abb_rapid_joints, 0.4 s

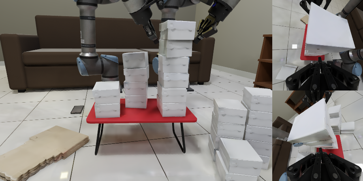R joints -69 -96 -89 -100 131 -65, 431 -37 560, -42 55 -73, 86 -1 -50, 0. L joints -73 -93 -85 -119 70 107, 432 144 564, -31 -45 -84, -94 1 34, 1. Camera 1203 -216 569, -95 12 -28, 12 99 1
T_ROB_R: MoveAbsJ [-69.1,-96.0,-89.3,-100.0,131.3,-65.5], vmax, fine, tool0;
T_ROB_R: g_MoveTo 0.3;
T_ROB_L: MoveAbsJ [-73.4,-92.6,-85.5,-119.1,70.2,107.1], vmax, fine, tool0;
T_ROB_L: g_MoveTo 0.7;

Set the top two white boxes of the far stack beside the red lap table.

T_ROB_R: MoveAbsJ [-68.0,-93.9,-93.3,-97.1,131.5,-64.1], vmax, fine, tool0;
T_ROB_R: g_MoveTo 0.0;
T_ROB_L: MoveAbsJ [-73.1,-90.2,-89.4,-117.5,70.3,107.3], vmax, fine, tool0;
T_ROB_L: g_MoveTo 0.4;
